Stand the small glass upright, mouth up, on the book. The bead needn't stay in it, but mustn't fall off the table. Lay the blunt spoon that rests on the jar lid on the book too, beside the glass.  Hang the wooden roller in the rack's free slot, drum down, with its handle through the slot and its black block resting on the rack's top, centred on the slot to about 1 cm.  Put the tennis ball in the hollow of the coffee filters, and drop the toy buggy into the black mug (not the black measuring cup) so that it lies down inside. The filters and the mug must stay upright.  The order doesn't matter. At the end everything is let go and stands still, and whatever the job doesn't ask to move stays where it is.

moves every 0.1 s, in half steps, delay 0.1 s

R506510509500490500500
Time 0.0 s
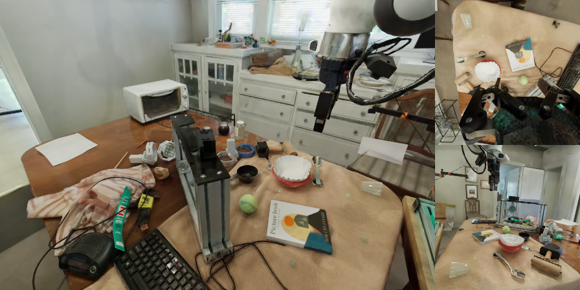C530 R569562377499600502444501417088e662459310

R512522519500480500500
R529548541500458500491
R543568561500440500491
R555584575501428498486
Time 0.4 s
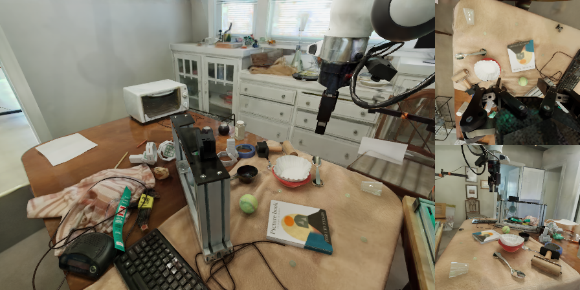C530 R571566380499600501454501411082e661459311

R556592581501422498493
R554594580501418498488
R553592579501418498494
R552592581501416498489
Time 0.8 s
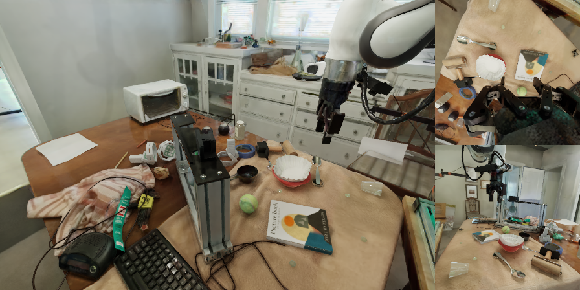C530 R580581393499600500495500400065e655459319

R552590581501416498494
R552590583501416498486
R551592582501416498492
R548592583500416500486
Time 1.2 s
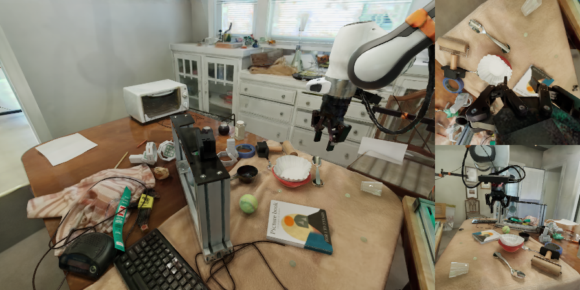C530 R588592402499600500531500405055e648459326

R544590585500418500494
R545590591500418500489
R548592595501418498494
R550592596501418498487
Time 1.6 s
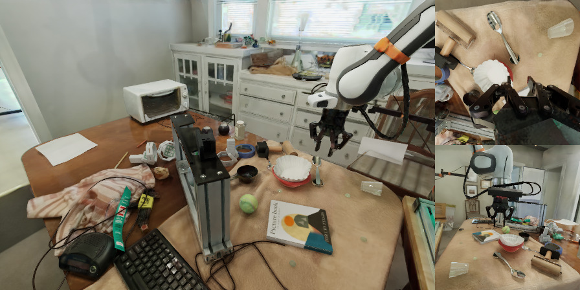C530 R597607414500600500571500430039e637463338

R548594595501418498492
R537578578500434500491
R524562564500448500500
R506538544499468502500
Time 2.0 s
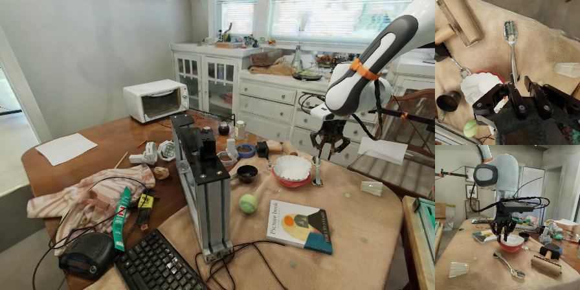C530 R606619425502600499591498458029e629469348

R495518527501480503500
R490504517500490504500
R488498512500494504500
R492496509
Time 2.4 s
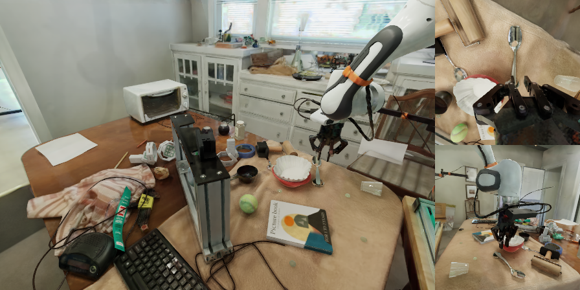C530 R606622427502600499594498465029e627472352

R495498509
R498498508
R500500504
hold
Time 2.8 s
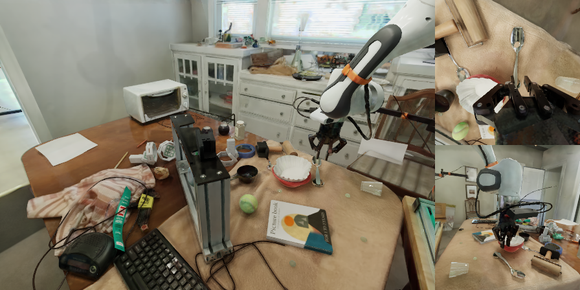C530 R605621428500600500594499466029e628472352

hold
hold
hold
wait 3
R502518497
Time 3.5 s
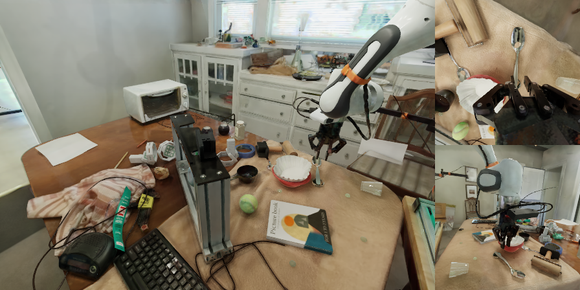C530 R605622428500600499594499467029e627472353

R503538495500502500500
R505558496
R504568500
R503568507
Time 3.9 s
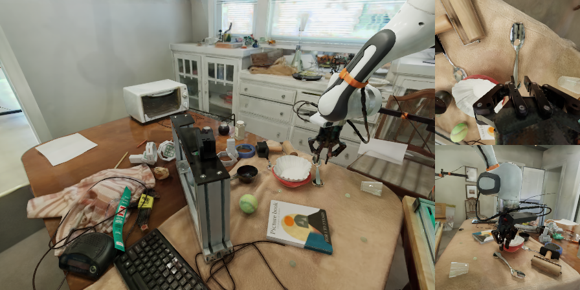C530 R605627426500600497594499466029e626475356

R504560509
R502548513
R500538512e504524533
R500528512e508518529
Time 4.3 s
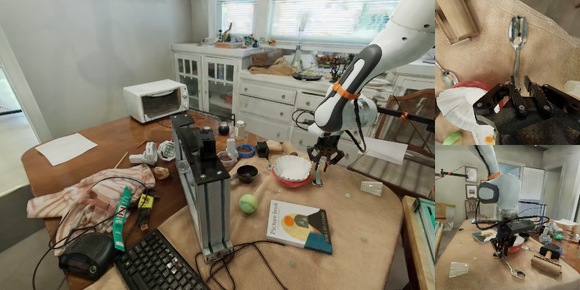C530 R606636426501600497594498465029e624479361

R501520510
R504516509
R502516508505502499500
R500518507507500497500
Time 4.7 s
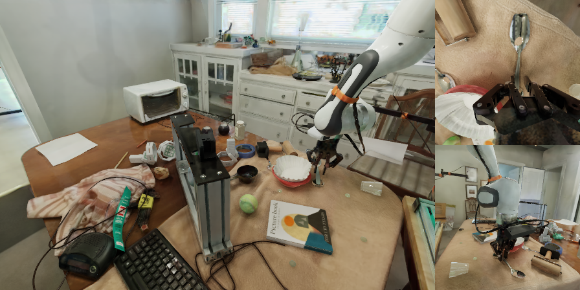C530 R606638427500600497594499465029e624481363

R500516507507500497500
R500514507e508510514
R500510507e509506512
R500506507
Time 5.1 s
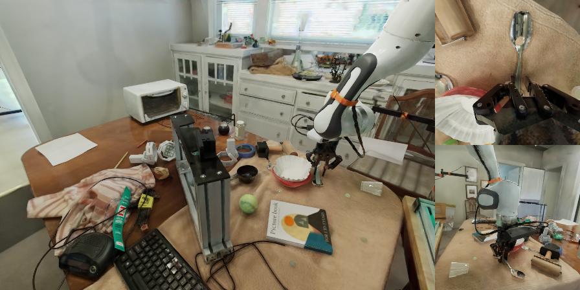C530 R606641426500600497594499466029e624482365

R502502508
R500500507
R499500506505502499471
R499502502503502499471
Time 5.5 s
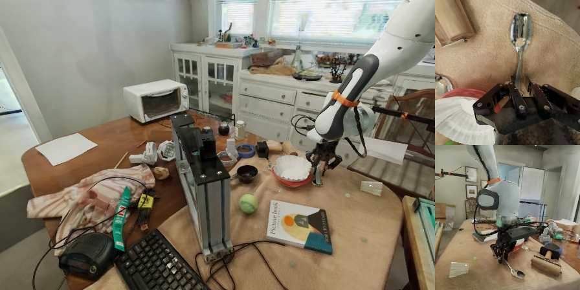C530 R606641428500600499594499466026e625482366

R500502500503502499474
R503502499500502500485
R504500498500500500487
R504500498500500500487
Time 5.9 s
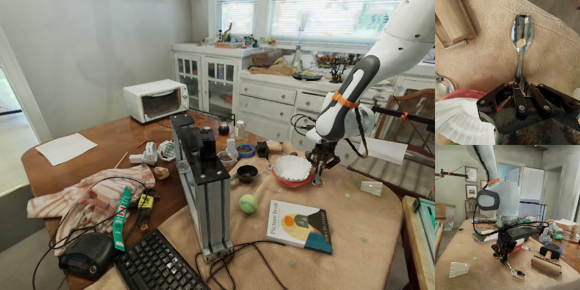C530 R605641428500600499594499465013e625483366

R502500497500500500487
R502500497
R502500497
R502500497
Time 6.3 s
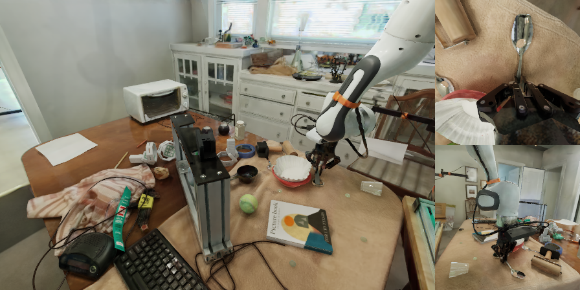C530 R606641428500600500594499465013e626482366

R502500497
R502500497
R502500497
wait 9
R506494494
R511488493
R522468487
R530448485
R529412483
R525382482
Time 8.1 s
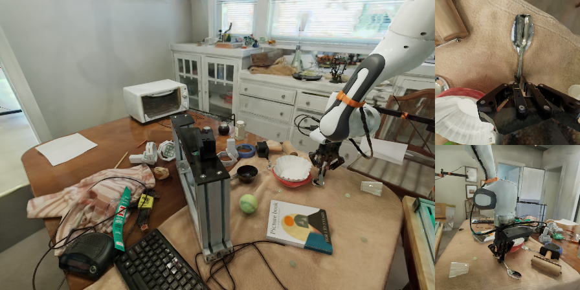C530 R610638425501600499593499464013e628479363

R497380466502506501490
R470392449502514501490
R450410432502520501490
R435434423501522498490
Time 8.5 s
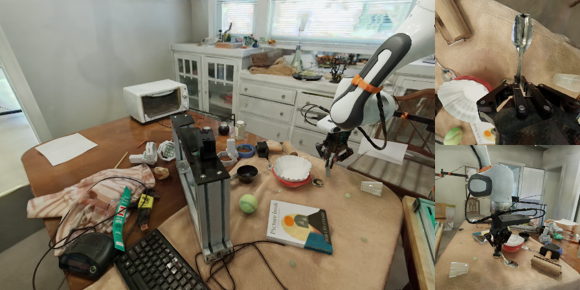C530 R609625420501600499591499459013e632471353

R432448423501526498490
R433456426501528498490
R450464448503522499490
R450466451503522499490
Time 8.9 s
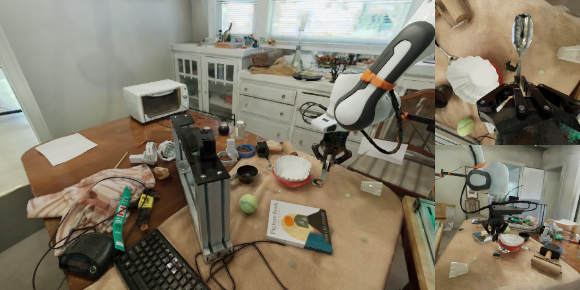C530 R599621407502600499586498448013e632467344

R447466452503524499490
R438464444503526499490
R447466456502520501490
R445470452502522501490
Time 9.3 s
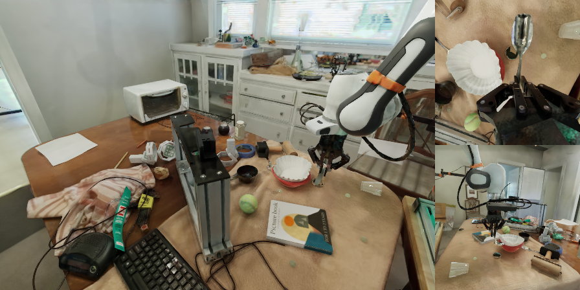C530 R592620399502600499579498439013e632465340

R442472449502524501490
R433474441503528499490
R443476451503522499490
R440480449502522501490
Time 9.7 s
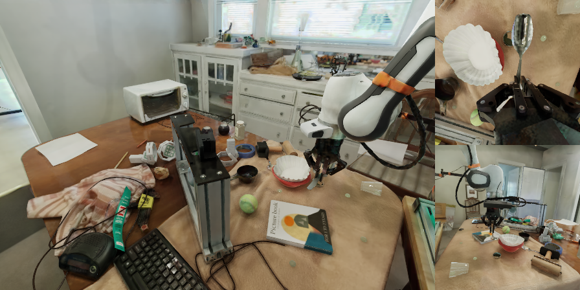C530 R585619390503600500571498430013e631464336

R438482448502524501490
R430486441502526501490
R442484453502520501490
R439488451503520499490
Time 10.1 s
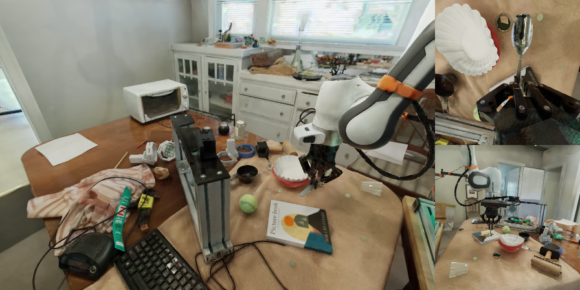C530 R577619381503600499562498422013e629464334

R435494449503524499490
R429498440503526499490
R439498454503520499490
R436508454503520499490
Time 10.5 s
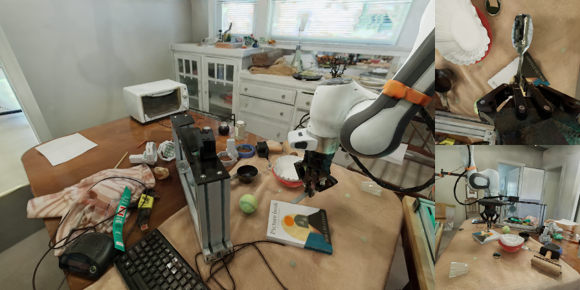C530 R570619372503600500553498415013e627464332

R434516455503524499490
R424524452503526499490
R430520465503520499490
R440534480503514502490
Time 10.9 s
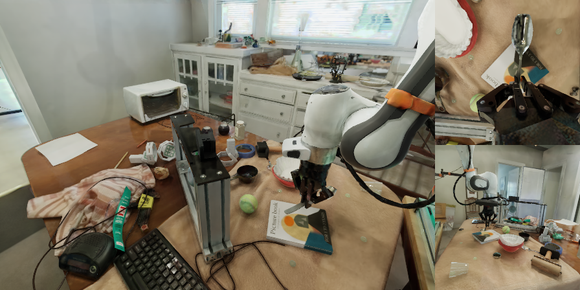C530 R565622363504600499543498410013e622466331

R451544496503510502490
R460550504503506502490
R462550505503506502490e443534524
R462542505e450532521
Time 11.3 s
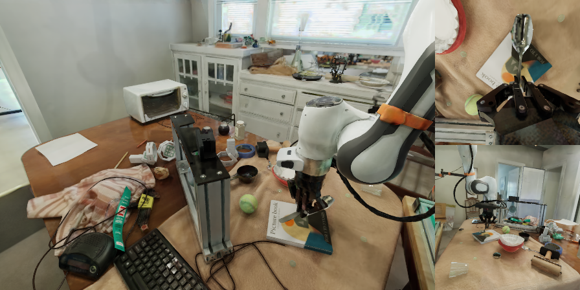C530 R563628361504600500540498408013e616469332

R462534505
R463526510
R467518513
R468516514
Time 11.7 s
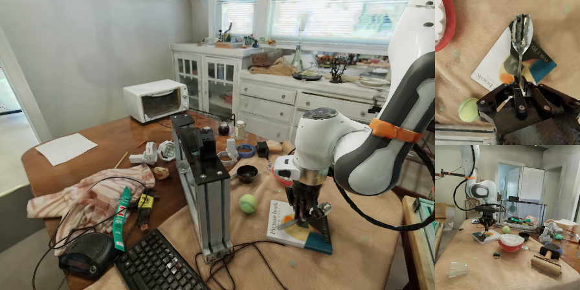C530 R562633360505600500539498408013e612472334

R470516515
R470514515
R470512515
R470510515
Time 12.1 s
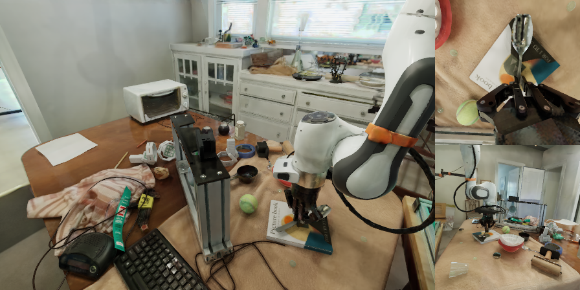C530 R561635360505600500539498408013e610473334

R471506513
R471504513
R471502513
R471500513
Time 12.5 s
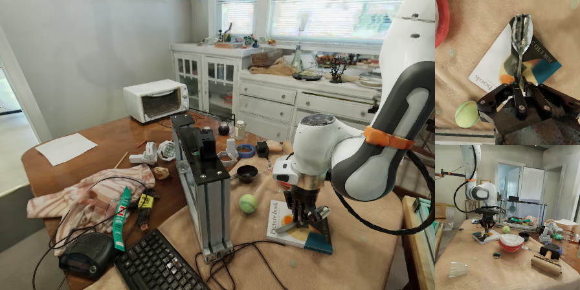C530 R561636360505600500539498408013e609474335

R471500513502502504514
R471498513502502504513
R477500512501500503513
R486502508500500500511
